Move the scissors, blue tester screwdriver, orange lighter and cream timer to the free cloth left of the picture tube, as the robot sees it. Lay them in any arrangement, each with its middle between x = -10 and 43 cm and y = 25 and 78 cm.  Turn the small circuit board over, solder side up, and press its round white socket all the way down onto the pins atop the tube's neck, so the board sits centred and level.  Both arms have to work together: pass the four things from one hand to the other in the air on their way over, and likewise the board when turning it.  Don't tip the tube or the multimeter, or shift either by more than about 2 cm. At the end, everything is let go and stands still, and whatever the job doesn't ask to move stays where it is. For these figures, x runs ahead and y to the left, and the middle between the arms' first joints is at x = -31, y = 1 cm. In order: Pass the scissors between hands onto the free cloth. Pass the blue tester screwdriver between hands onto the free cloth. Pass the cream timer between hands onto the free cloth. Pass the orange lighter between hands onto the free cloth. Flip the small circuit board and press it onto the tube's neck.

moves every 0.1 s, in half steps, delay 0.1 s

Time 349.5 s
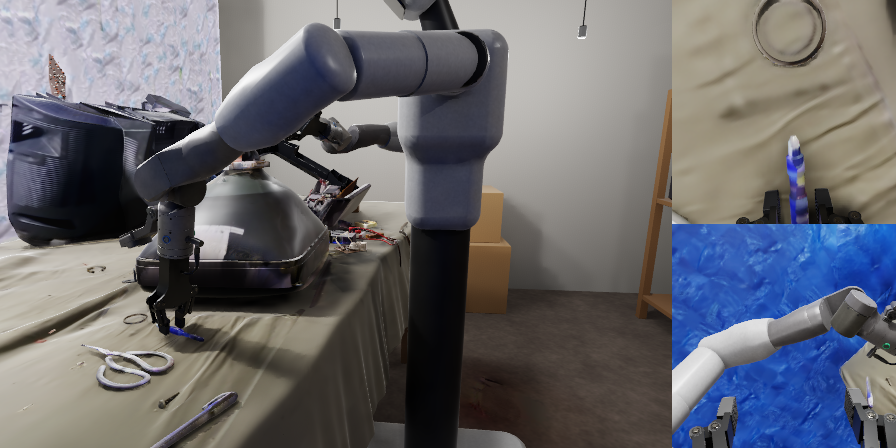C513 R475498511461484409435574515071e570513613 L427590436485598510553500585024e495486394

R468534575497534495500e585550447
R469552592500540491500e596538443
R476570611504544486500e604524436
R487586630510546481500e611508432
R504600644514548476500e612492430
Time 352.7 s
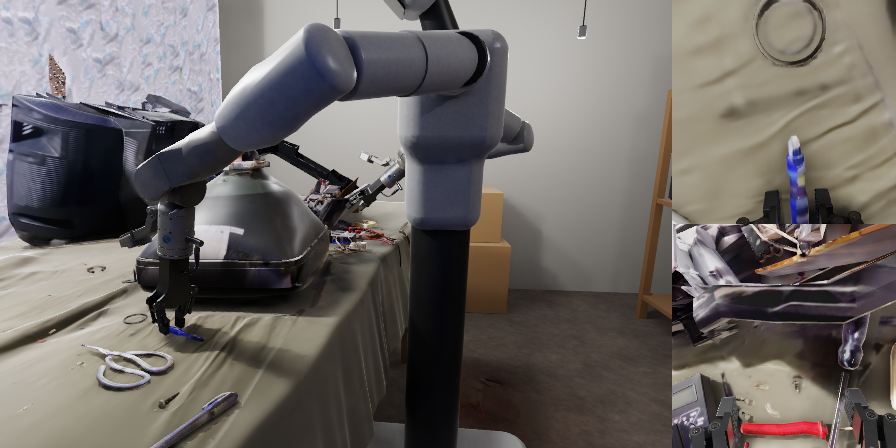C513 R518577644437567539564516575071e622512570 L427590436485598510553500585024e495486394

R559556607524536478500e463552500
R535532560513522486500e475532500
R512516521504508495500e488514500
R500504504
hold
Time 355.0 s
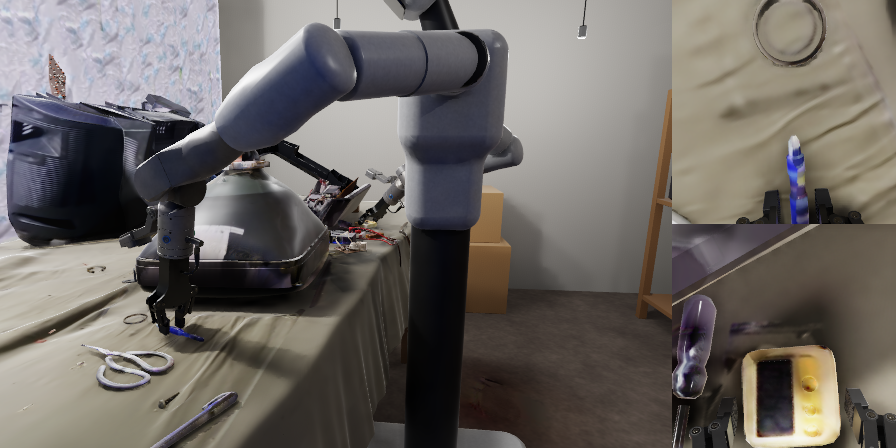C513 R527590658451569554575501566071e616520571 L427590436485598510553500585024e495486394

R498504501
R498506501
R496506502
R496504502
R496502502
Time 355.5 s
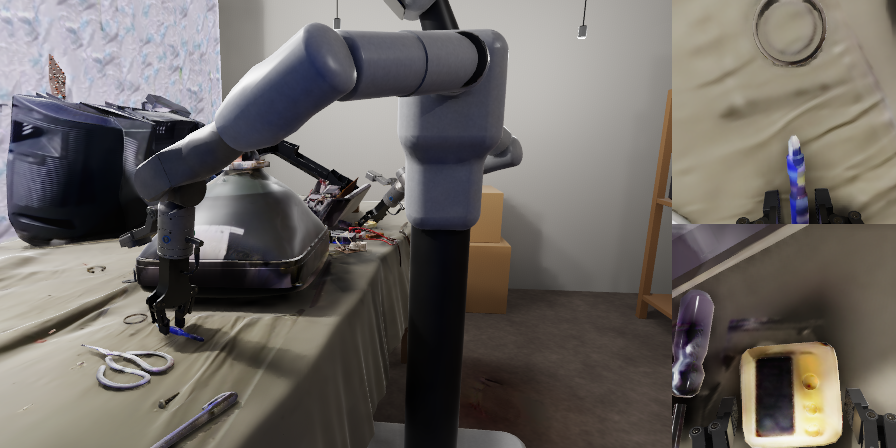C513 R527592658451569554575501566071e616520571 L427590436485598510553500585024e495486394

hold
hold
hold
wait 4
R501500502502500499460
R501500502502500499460
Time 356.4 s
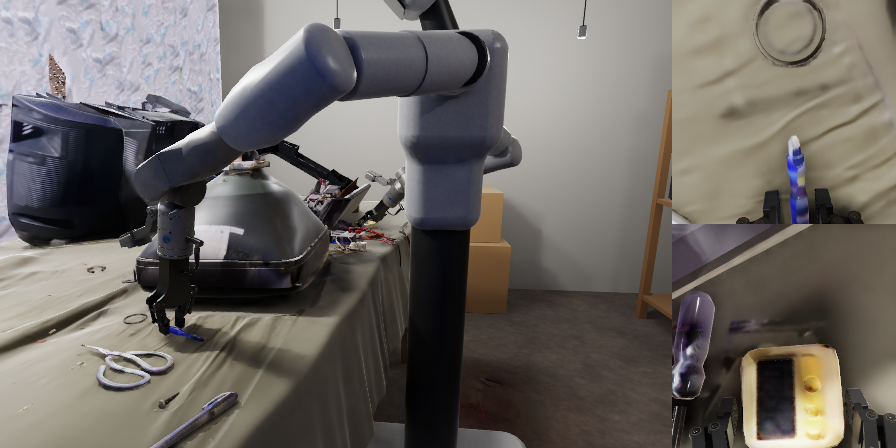C513 R527592658451568554575500567063e616520571 L427590436485598510553500585024e495486394

R502500499500500500460
R502500499500500500460
R500500500500500500460
hold
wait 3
R501464497 L503470501500500500540
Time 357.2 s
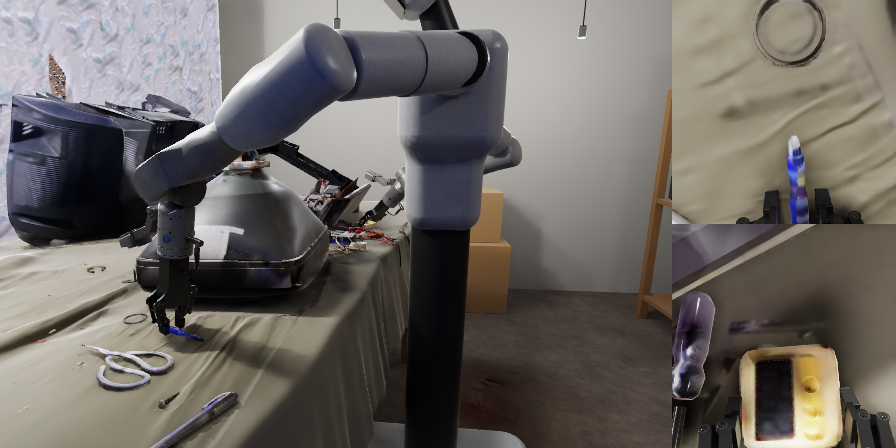C513 R527592658451568554574500567063e617519571 L427590436485598510553500585024e496485393

R500428496 L504440503503502501540
R492416477494492506490 L512434518514512508536
R486430453485486510490 L529446528525520512517
R489446447484486509490 L541460530528522510507
R491456450486486508490 L542466527526522511500e554478457
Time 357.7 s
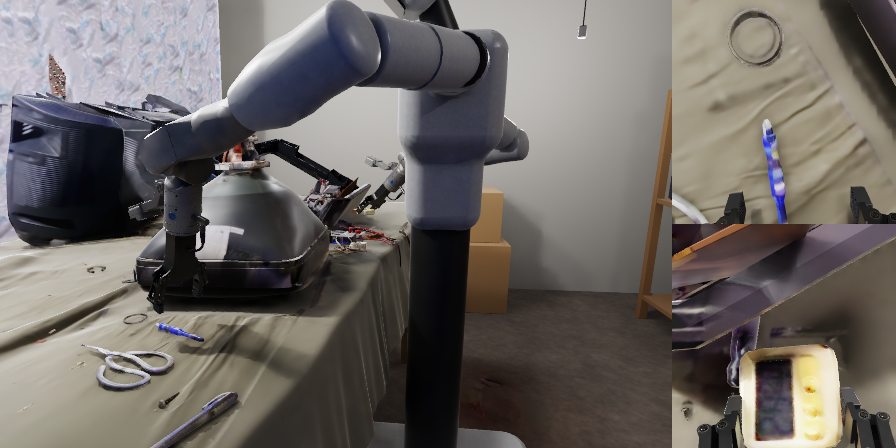C513 R524576650444570544569510572063e621514570 L431577440481595525563492578072e504481385

R489460451486486508490 L542468527527522512500e552482462
R490462453486488508490 L541468525527524512500
R489462451486486508490 L541468525526524511500
R489462451485486506490 L542468527528522510500
R489460451485486506490 L542468527528522510500
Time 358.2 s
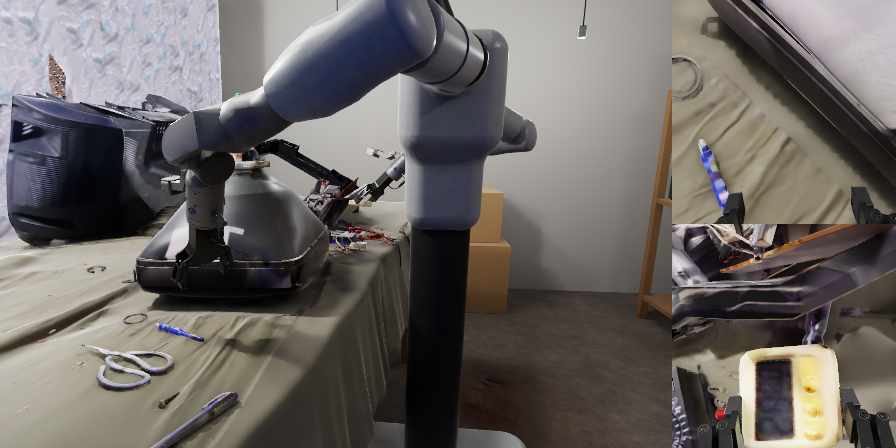C513 R521567637435571526558526577063e625508568 L441568447479583552579483559072e516478377

R486460450486486508490 L542470527526522511500
R486458449484486509490 L542468532527522512500
R485456444482484510490 L544466535527520512500
R483452441482482510490 L544464539527520512500
R481452437481482511490 L546462546528520514500
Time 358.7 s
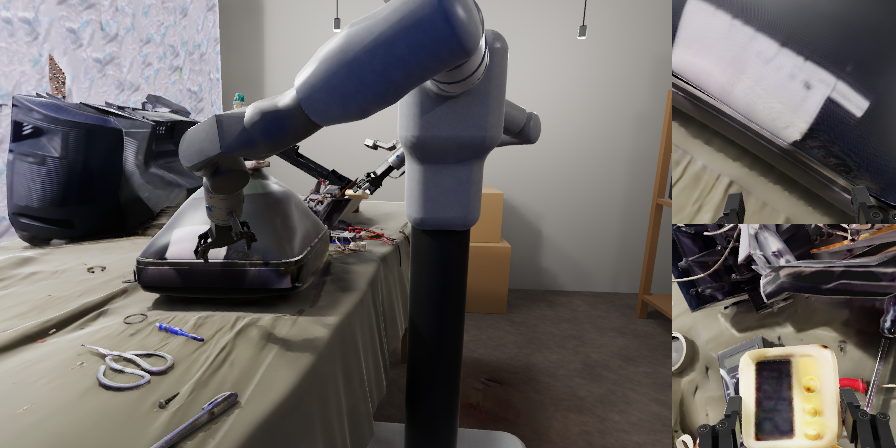C513 R517556622426568505545543578063e627502569 L451558456482564575591481538072e525479373

R481450437481482511490 L544458551527518515500
R481452437481482511490e507470517 L547456556527518515500
R478450435479482512490e505470522 L545450566527516517500
R479450432478480510490 L547448573528514519500
R477448433478478510490 L544446576528512519500
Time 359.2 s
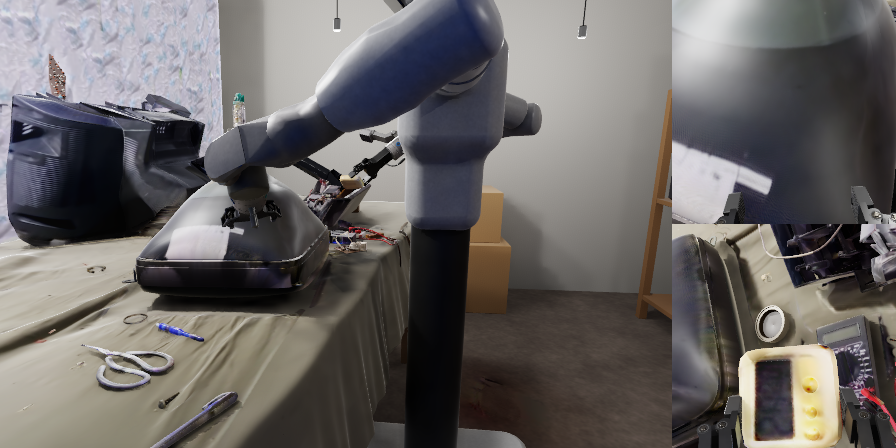C513 R511544605421558479527562573063e628497573 L460545471486540590598490520072e529479372

R475448434476480511490 L543448574526510518500
R473446430474480512490 L541450578523508517500
R471444427474478514490e492480539 L541448583522506515500
R469442426474478514490e489474547 L539448584522506515500
R473450426474478510490 L539448584520504516500
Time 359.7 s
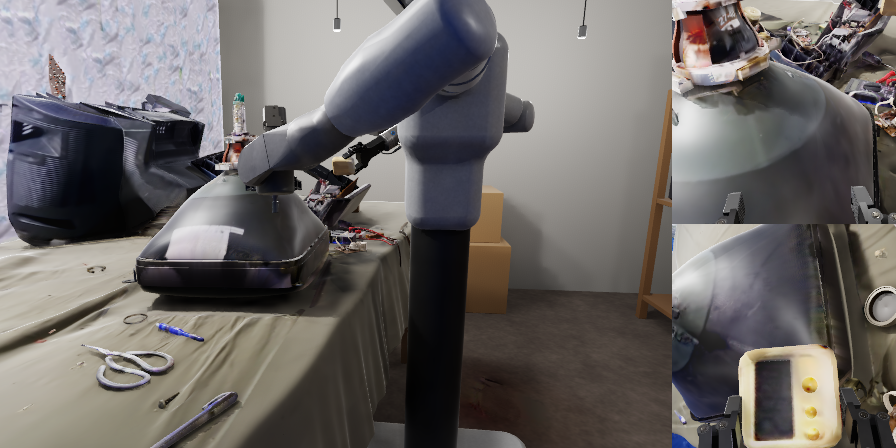C513 R504529587421540453506580559063e626496581 L468530490485518597599504514072e526480373

R471448427473476513490 L537448585519502514500
R467446427471476514490 L535446585519502514500
R466450434473480513490e471492555 L533450580519502514500
R471454438474482512490e469486556 L531452577517500514500
R473454435474480510490 L533450580517500514500
